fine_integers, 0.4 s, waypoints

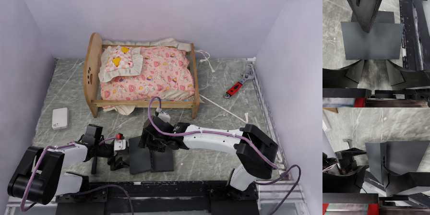R 172 51 88, 36 44 -82, -2 -88 -48, 53. L 148 132 21, 3 -89 -46, -100 -6 6, 73. Camera -173 19 969, 52 -3 -86, -2 -100 3
17246,5125,8759,-26058,1444,-4732,5287,14846,13241,2109,16229,-14678,9202,7281

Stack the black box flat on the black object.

17457,5574,8777,-25942,1388,-4798,5154,15397,12829,2631,16475,-14702,9397,7338
